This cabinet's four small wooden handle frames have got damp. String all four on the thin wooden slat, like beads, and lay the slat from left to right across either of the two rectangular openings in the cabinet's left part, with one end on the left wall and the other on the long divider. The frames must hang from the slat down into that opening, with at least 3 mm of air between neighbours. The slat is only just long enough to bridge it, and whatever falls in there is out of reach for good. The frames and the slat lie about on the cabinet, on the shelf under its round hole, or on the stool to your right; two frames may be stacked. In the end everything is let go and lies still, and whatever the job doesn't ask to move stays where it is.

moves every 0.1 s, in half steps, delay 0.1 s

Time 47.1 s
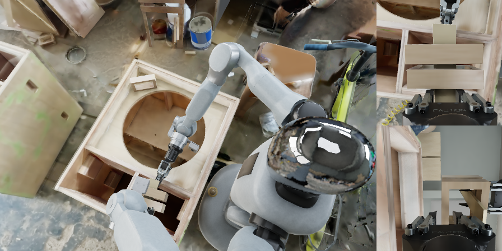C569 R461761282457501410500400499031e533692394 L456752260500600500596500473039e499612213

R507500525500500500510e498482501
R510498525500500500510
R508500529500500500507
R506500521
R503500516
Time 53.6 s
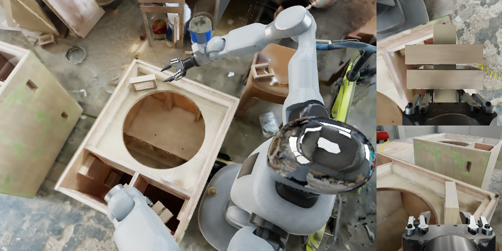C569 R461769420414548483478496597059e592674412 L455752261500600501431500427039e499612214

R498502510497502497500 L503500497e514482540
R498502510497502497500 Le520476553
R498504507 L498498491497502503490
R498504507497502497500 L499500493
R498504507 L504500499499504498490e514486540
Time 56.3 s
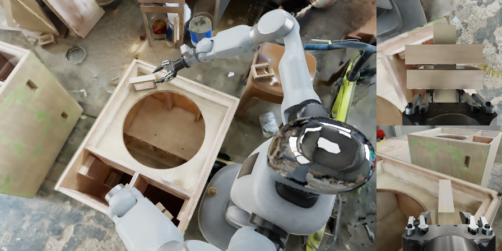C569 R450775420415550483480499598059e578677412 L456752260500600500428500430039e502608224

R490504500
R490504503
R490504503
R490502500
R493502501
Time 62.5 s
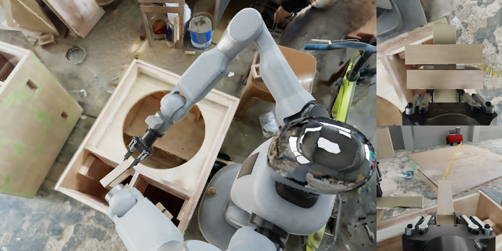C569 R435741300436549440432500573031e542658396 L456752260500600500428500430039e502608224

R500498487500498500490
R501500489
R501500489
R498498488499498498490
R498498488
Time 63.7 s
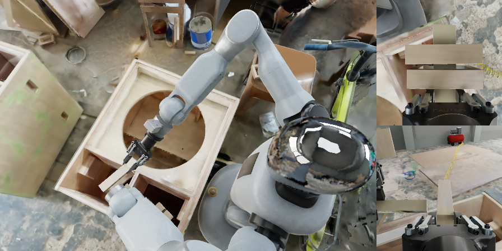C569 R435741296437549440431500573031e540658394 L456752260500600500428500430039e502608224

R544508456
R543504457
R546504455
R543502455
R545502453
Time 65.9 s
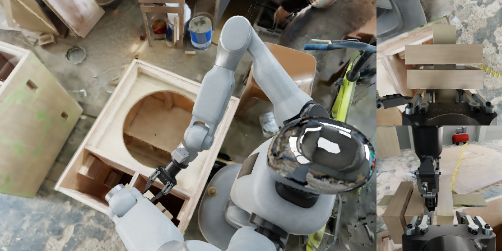C569 R459744273438549439430500572045e535659391 L456752260500600500428500430039e502608224

R526474535
R520480530
R513484528
R510490518
R503490516
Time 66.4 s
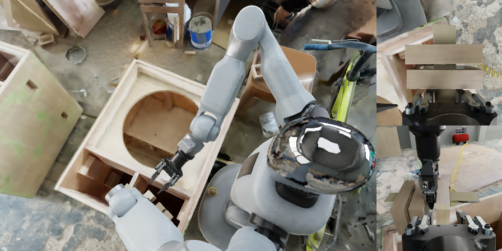C569 R463740280437549439430500572045e543655395 L456752260500600500428500430039e502608224

R503492516
R500492518
R500494513
R499494511
R499496511
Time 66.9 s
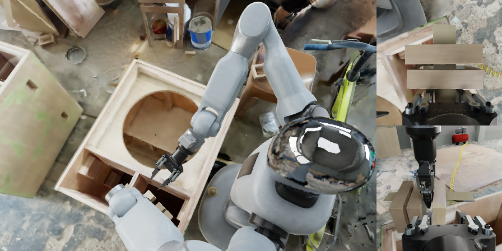C569 R464738283438549439430500572045e547654397 L456752260500600500428500430039e502608224

R500496513
R500496513
R499496508
R500498503
hold
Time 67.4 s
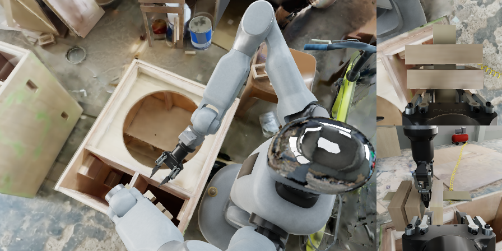C569 R464738285438549439430500572045e551654399 L456752260500600500428500430039e502608224

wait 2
R513504523
R525510544502502496500
R532516559502504493500
R534516560503504495500 Le509492524
R536518563503504495500 Le510492528
R523510538
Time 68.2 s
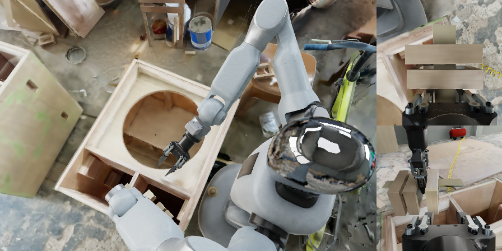C569 R472741299438553442432501573045e564654404 L456752260500600500428500430039e503608226

R522510539502502496500
R530514550503502495500
R535516565502506493500
R523510541502504496500
R523510541502504496500 Le507496515
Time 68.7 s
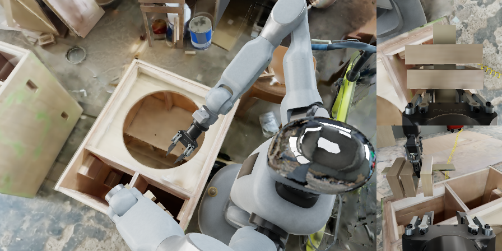C569 R478745310439557445434502575045e579656408 L456752260500600500428500430039e503607227

R530512550503502495500 Le507496515
R533516563502504493500
R520508540
R520510543502504496500 L500500500500504500490
R530514556503504495500 L500500500500506500490
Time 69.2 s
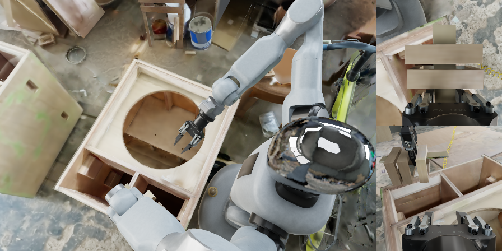C569 R485748321441561447435504576045e594660409 L456752260500600499428500431039e504607229

R533516566503506495500 L500500503502508499490
R518508545 L500500503503506500490
R517508543502504496500 L500498503501506502490e504498505
R527514555503502495500 L501498502500510500490e505498509
R530516568502504496500 L500498500500512500490
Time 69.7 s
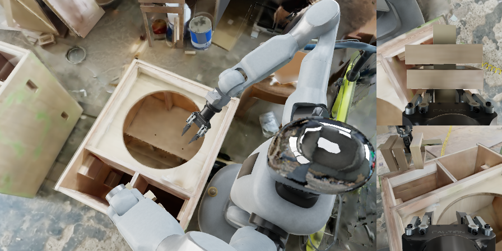C569 R494752334444565450436505577045e611669408 L456752260500600500423501436039e504607228

R517508546 L497500500500508500490
R515506544500506497500 L498500501500510500490
R527512555503504495500 L500498503500514500490
R529514567502506496500 L501498504500516500490e504498505
R515506544 L500498503501512502490e506496513
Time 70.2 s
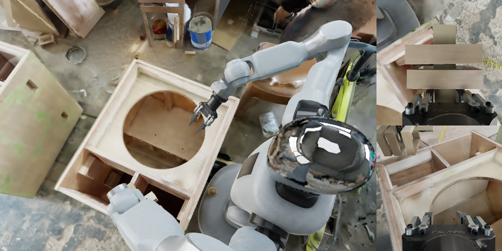C569 R502756347446569452438506579045e628688403 L456752260501600500417501444039e503607227

R514504545502506499500 L497498500500514500490
R527512555503504495500 L500500497500520500490
R532516567502506493500 L498500501500522500490
R521512548502504496500 L503500503502514499490
R522512546502504496500e520496486 L501498504502516499490e504498507
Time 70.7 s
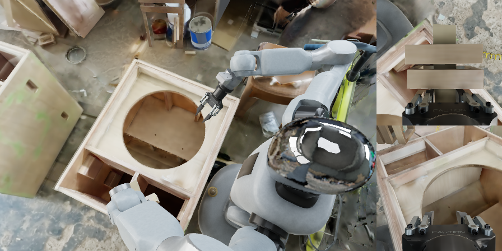C569 R507758358447572455441506580045e637701396 L456752260500600500410500456039e503607227

R530514556503504495500e523492484 L500498503500524500490e504498507
R536520569502506493500 L497498500498528501490
R524512545502504496500 L498500501500518500490
R522512546502504496500 L501500502500518500490
R529514554503504495500 L501498502500526500490
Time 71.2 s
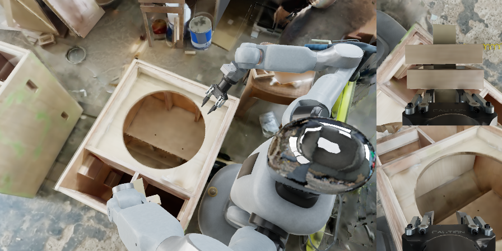C569 R514761371449575458442507582045e642701392 L455752260500600500403500475039e503607227

R534518570503506495500e517488489 L503498503502530499490
R524512545e512482496 L503498503502520499490
R525514547501504494500 L500498503500520500490
R531516554502504493500 L500498503500528500490
R536518569505506493500 L500498503500530500490e493508472
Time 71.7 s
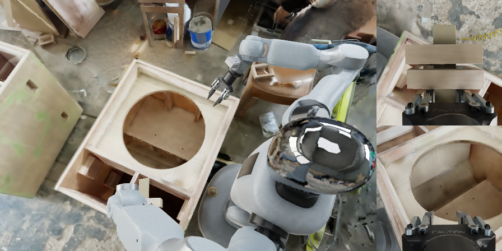C569 R522765384451578461445508583045e645700390 L456752260500600500400500498039e502608225

R524512545 L500498503500518500490e490508469
R525512544502504496500 L501500504503518500490
R533516553503502495500 L500500500500524500490
R539520566504506492500e504484499 L503500500500526500490
R527514545502504496500e503482500 L500498500500518500490
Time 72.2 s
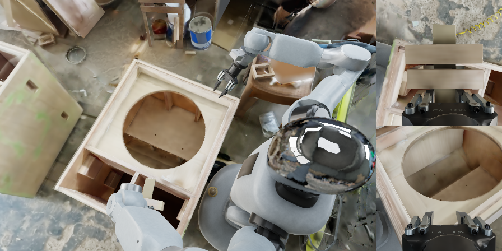C569 R530769397454582465448508585045e646699389 L455752260500600500402500519039e501609221

R530516543502504496500 L503498500500516500490
R538520549502504493500 L500498500500520500490
R545524561504506492500 L503498500500522500490e496504485
R528516541503504495500 L502498499500514500490e496506485
R532516539503504495500 L503498503502512499490
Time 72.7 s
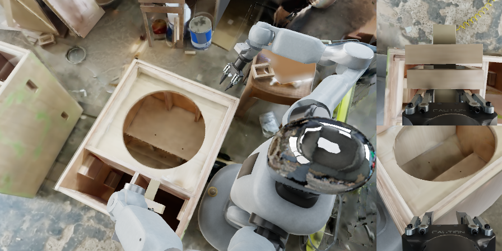C569 R537773408457585468451508587045e647697388 L456752260500600500406500533039e501610220

R541520547504504492500 L501498502500516500490
R550526558505506491500e503480500 L498498501500518500490
R532518539503504495500e501480502 L500498500499512498490
R533518535503504495500 L500498500500508500490
R543524543504506492500 L498498501500510500490
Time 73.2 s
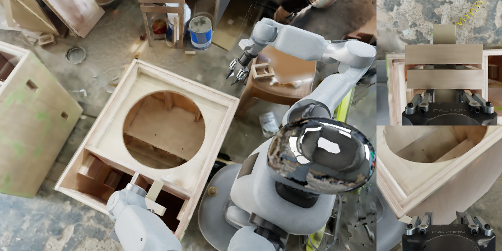C569 R546778418461588472454508588045e647695388 L456752260500600500410500543039e501610219

R553528552505508491500 L500498500500512500490
R536520535502504493500 L500498500500508500490
R537520532502504493500e500486503 L500498500500506500490
R544526539504504492500 L500498500500508500490
R555532545505508491500 L500498500498510501490
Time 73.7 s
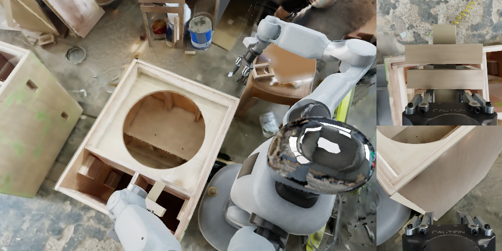C569 R557784427466591476458508591045e648693388 L456752260500600500413500550039e501610219

R537522532505506493500 L500498500498506501490
R540524527504504492500
R551530534505504491500
R560536542504508489500
R540522527502506493500e498486504
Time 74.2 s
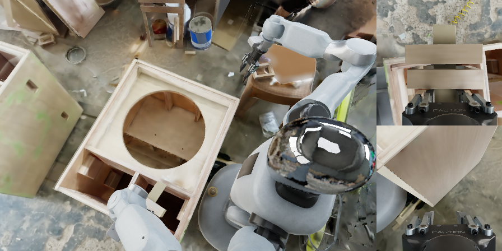C569 R567789435471594482463507593045e648692388 L456752260500600500414500552039e501610219

R541524526504504492500
R548528530505504491500
R560534539507508489500
R541526526504506492500
R540524524504504492500
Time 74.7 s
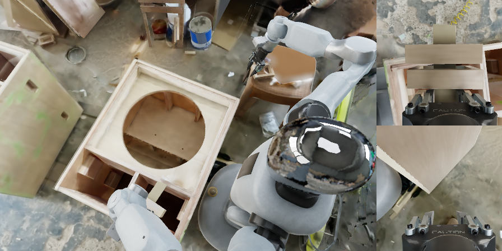C569 R578796442477596487468506595045e648690389 L456752260500600500415500552039e501610219

R549530532505504491500
R560536536506508488500
R543524524504506492500
R540524524504504492500
R551530531504504489500
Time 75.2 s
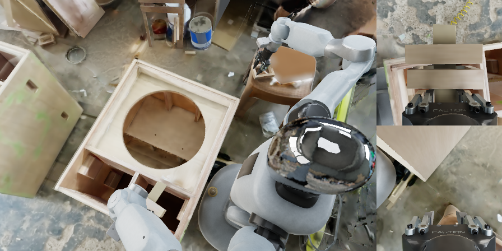C569 R588803449484598491473504596045e646689390 L456752260500600500415500552039e501610219

R563536536506506488500
R541522526504506492500
R543522524502506493500
R549530532505506491500
R564536538506506488500
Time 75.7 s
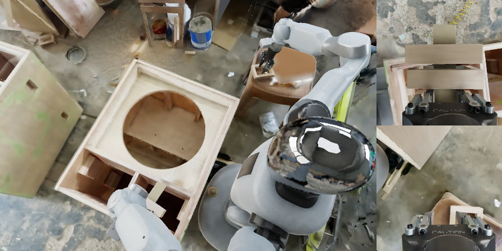C569 R599810456491599496477502597045e643688393 L456752260500600500415500552039e501610219

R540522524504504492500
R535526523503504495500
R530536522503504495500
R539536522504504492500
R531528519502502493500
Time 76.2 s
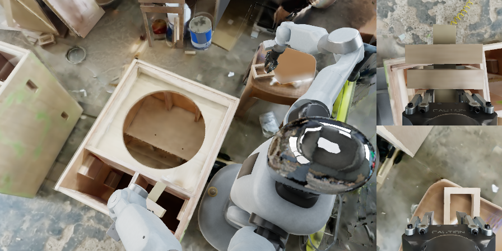C569 R610819462497600499482500598045e636687398 L456752260500600500415500552039e501610219

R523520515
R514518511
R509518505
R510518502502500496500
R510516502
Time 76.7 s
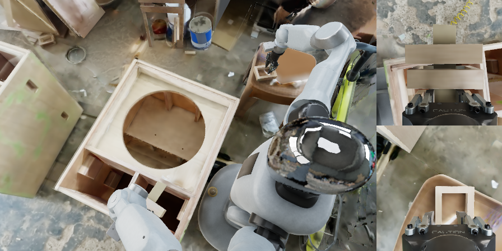C569 R612824464499600500483500599045e628685403 L456752260500600500415500552039e501610219

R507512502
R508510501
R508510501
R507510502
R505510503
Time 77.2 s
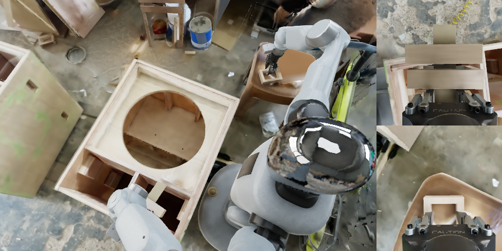C569 R612826464499600500483500599045e622683406 L456752260500600500415500552039e501610219

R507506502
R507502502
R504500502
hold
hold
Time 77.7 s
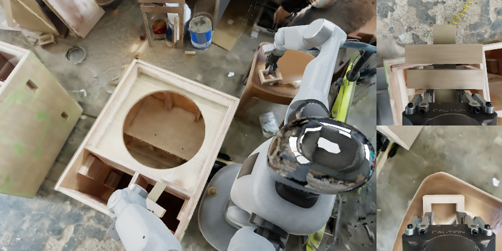C569 R613827465500600500483500598045e621684406 L456752260500600500415500552039e501610219

R514502491
R526504479
R528506472
R517504476
R509502482
R503502487
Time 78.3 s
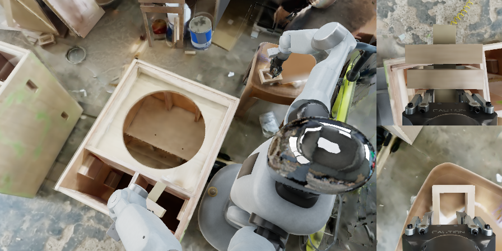C569 R620828460501600500482500598045e629685402 L456752260500600500415500552039e501610219

R504502489
R504500492
R507500489
R505500491
R505502491
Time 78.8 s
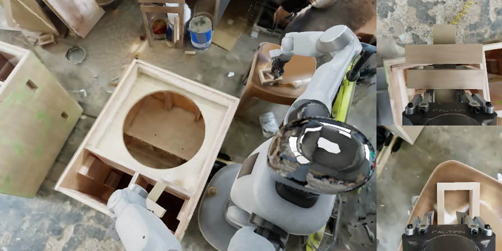C569 R621829458500600501482499598045e634685400 L456752260500600500415500552039e501610219

R508502491
R508502491
R505502493
hold
hold
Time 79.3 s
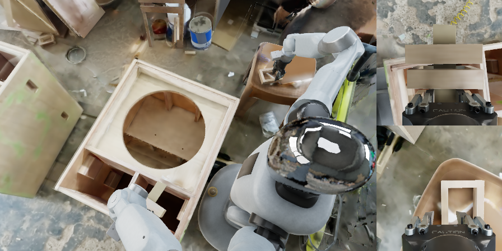C569 R623829456500600500482500598045e635686399 L456752260500600500415500552039e501610219

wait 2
R500504500
R500508500
R501510502499498498500
R498508504
R499508506
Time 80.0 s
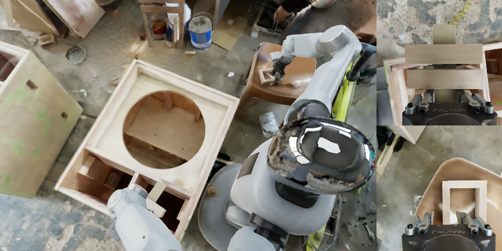C569 R623831456500600500483500598045e632685401 L456752260500600500415500552039e501610219

R501508502
R503508503
R500508503
R505508503
R508510501
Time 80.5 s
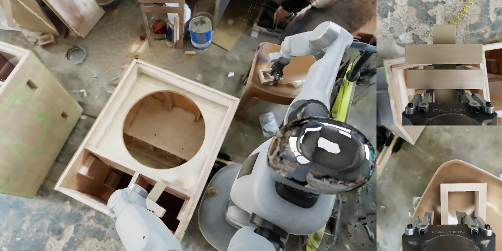C569 R621833456499600500483500598045e623684405 L456752260500600500415500552039e501610219

R510510500
R508508501
R506508501
R501510504
R500510503
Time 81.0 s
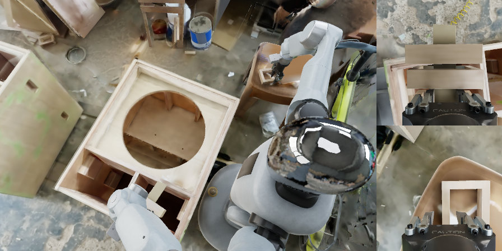C569 R623836456500600500483500598045e616684408 L456752260500600500415500552039e501610219

R503508503
R500508503
R498510504
R498510504
R500508503
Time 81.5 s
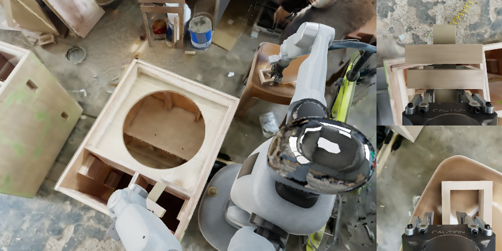C569 R623838456500600500482501598045e611686410 L456752260500600500415500552039e501610219

R500504503e478504505
R498502504e483502504
hold
R500498503
hold
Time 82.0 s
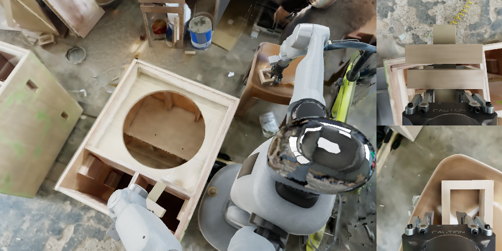C569 R623839456501600500482500598045e608687410 L456752260500600500415500552039e501610219

hold
hold
hold
R501500502500500500460
R500500500500500500460
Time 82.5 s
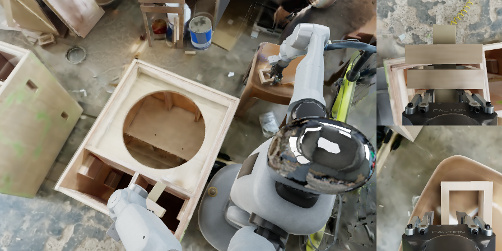C569 R623839456500600500482500598040e609687410 L456752260500600500415500552039e501610219

R500500500500500500465
R500500500500500500485
R500500500500500500486
R500500500500500500486
R496480498
R492458496
R477454493498500504490
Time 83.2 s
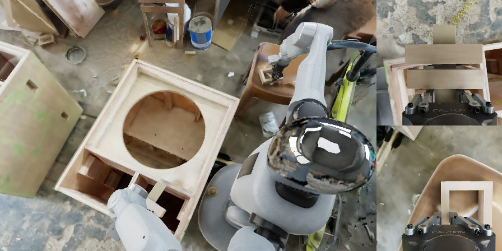C569 R624836456502600500481501598015e610685410 L456752260500600500415500552039e501610219

R467472491499502508490
R465462492499498506490e441452517
R456442474494494508490e413430520
R440428458489490512490
R436428447489490514490
